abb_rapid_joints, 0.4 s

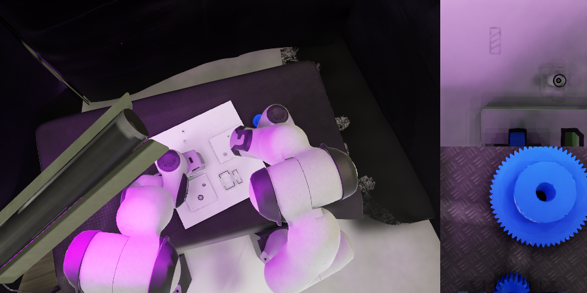R joints 8 24 -13 -146 26 168 7, 427 -329 24, 0 0 -100, 14 -99 0, 31. L joints -35 22 4 -145 -7 167 13, 391 29 35, 0 0 -100, 14 -99 0, 9. Camera 194 -61 1257, 20 -7 -98, -32 -95 0
T_ROB_R: MoveAbsJ [7.9,23.7,-13.2,-146.3,26.4,168.3,7.2], vmax, fine, tool0;
T_ROB_R: g_MoveTo 30.7;
T_ROB_L: MoveAbsJ [-35.0,22.0,4.0,-144.9,-6.8,166.8,12.7], vmax, fine, tool0;
T_ROB_L: g_MoveTo 8.6;

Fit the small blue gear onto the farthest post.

T_ROB_R: g_MoveTo 31.4;
T_ROB_L: MoveAbsJ [-34.8,23.0,3.7,-144.6,-7.0,167.5,12.9], vmax, fine, tool0;
T_ROB_L: g_MoveTo 0.0;
